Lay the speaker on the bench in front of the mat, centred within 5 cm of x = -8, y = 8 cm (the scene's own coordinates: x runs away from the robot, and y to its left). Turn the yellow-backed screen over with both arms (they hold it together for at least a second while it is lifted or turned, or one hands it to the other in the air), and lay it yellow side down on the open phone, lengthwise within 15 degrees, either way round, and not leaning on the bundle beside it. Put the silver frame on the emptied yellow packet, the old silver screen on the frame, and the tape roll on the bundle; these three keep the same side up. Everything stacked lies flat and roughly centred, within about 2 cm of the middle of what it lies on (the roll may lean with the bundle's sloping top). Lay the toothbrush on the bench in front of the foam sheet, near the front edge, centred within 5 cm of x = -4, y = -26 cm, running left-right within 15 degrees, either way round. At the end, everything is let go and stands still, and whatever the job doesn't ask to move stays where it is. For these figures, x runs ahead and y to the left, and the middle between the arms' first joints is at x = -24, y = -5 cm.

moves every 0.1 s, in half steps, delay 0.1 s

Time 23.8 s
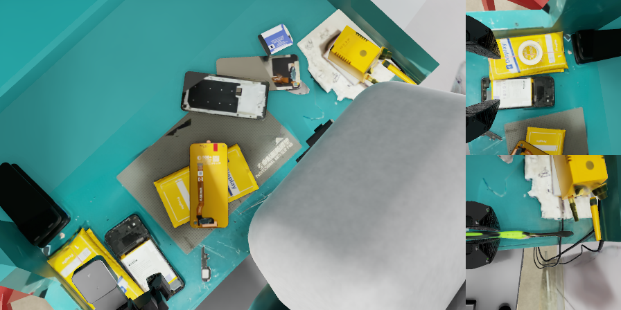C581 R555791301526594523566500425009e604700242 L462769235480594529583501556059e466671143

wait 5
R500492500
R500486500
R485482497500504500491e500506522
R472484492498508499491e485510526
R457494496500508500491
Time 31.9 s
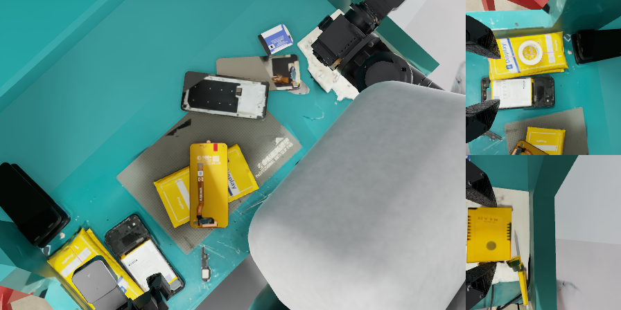C581 R559781343525594523569500427078e604703269 L462769235480594529583501556059e466671143

R498478499500500500506
R497458498
R466456471501488503500e462508433
R442464439499480502500e444508406
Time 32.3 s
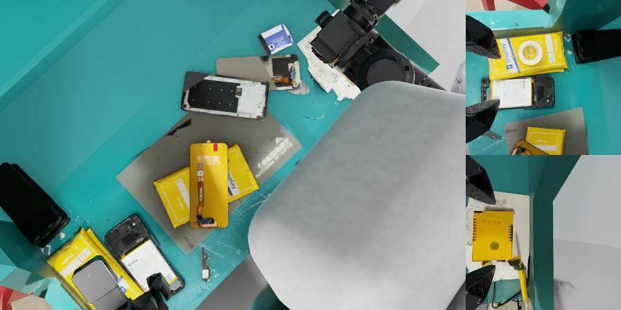C581 R556775342524594525572500430085e602703265 L462769235480594529583501556059e466671143

R421478413499474502500
R412484407499472502500
R404492402497466501500
R398496400499466502500
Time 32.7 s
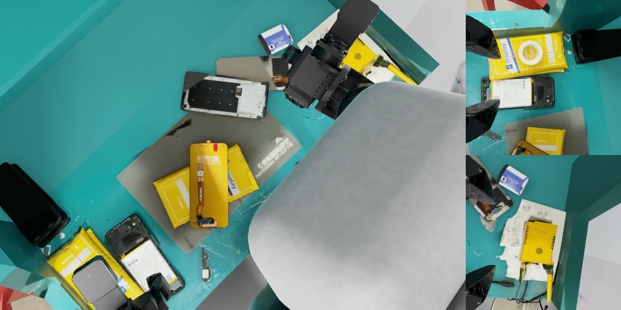C581 R539771324518594529585500447085e594704252 L462769235480594529583501556059e466671143

R402502401499466502500
R400510400497464501500
R402518401498466499500
R400520407500466500500
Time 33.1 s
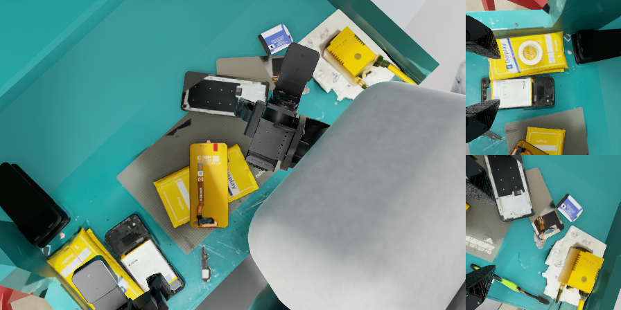C581 R522772307512594531594500465085e592704250 L462769235480594529583501556059e466671143

R400528407502464501500
R402532408502464501500
R413530417500468500500
R421526430500472500500
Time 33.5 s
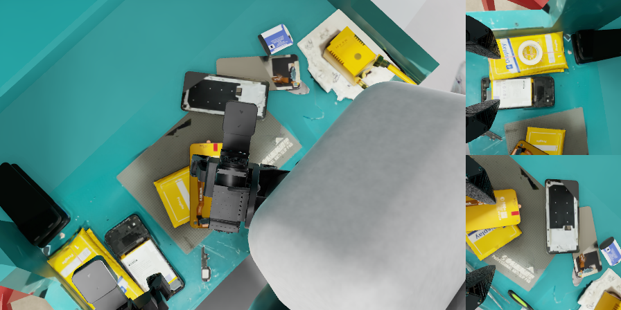C581 R501779286503594533599500490085e584705256 L462769235480594529583501556059e466671143

R444516454503480499500
R464510474504486500500
R483504489502494501500
R494502498
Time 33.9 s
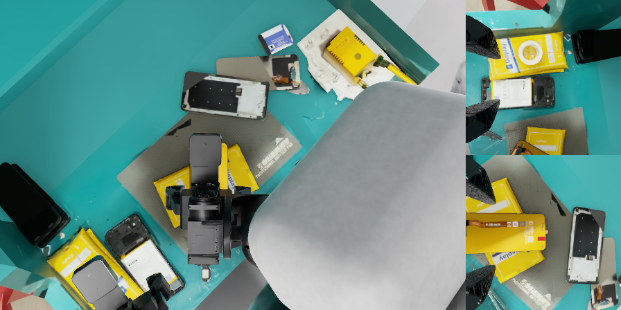C581 R493781279500594534600500499085e578705264 L462769235480594529583501556059e466671143

hold
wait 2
R500510500
R501520498
R502532497500498500500
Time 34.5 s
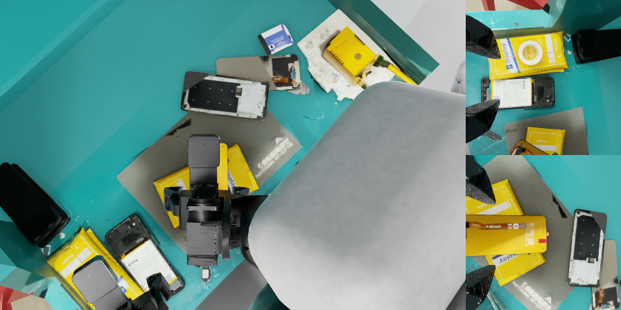C581 R492782279499594534600501500085e577705265 L462769235480594529583501556059e466671143

R500540496
R502536497
R500526500
R499516502
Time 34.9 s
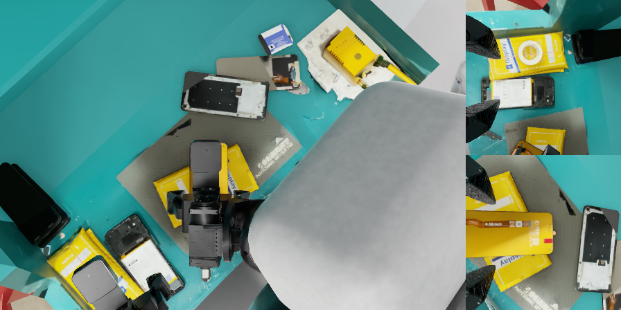C581 R493789278499594533600501500085e575704266 L462769235480594529583501556059e466671143

R499510502
R500504500
hold
hold
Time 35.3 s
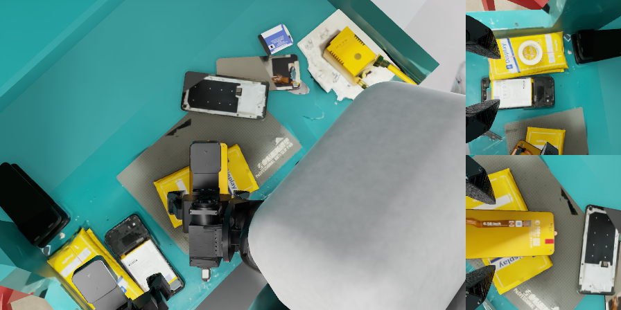C581 R493791278499594534600501500085e574704268 L462769235480594529583501556059e466671143

hold
R498500499500498500469
R498500499500498500469
R500500500500500500475
